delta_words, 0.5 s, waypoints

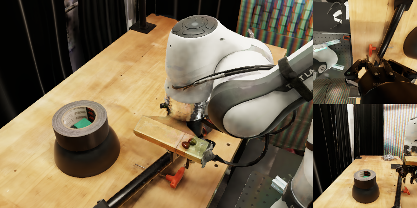R 56 575 444, -1 100 0, -87 0 49, 30. Camera 639, 0 67 74, 100 0 0

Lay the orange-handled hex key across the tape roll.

R right 2 down 48 near 1 tipaway 0
